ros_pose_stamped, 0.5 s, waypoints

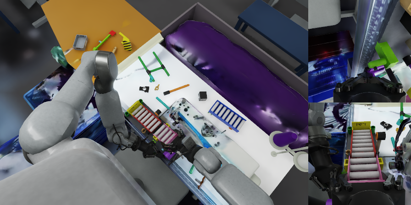R 312 59 88, -2 62 -78, 100 4 0, 80. L 241 -4 -1, 34 -78 -52, 92 16 35, 0. Camera 137 -34 1086, 24 25 -94, 73 -69 0
right_pose: {position: {x: 0.3122, y: 0.0588, z: 0.0883}, orientation: {x: -0.655, y: -0.681, z: -0.229, w: 0.235}}
right_gripper: {position: 0.0800}
left_pose: {position: {x: 0.2406, y: -0.0041, z: -0.0007}, orientation: {x: 0.623, y: 0.611, z: -0.176, w: 0.455}}
left_gripper: {position: 0.0000}

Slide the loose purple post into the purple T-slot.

right_pose: {position: {x: 0.3124, y: 0.0587, z: 0.0884}, orientation: {x: -0.658, y: -0.678, z: -0.227, w: 0.236}}
right_gripper: {position: 0.0894}
left_pose: {position: {x: 0.2409, y: -0.0041, z: -0.0005}, orientation: {x: 0.624, y: 0.610, z: -0.176, w: 0.456}}
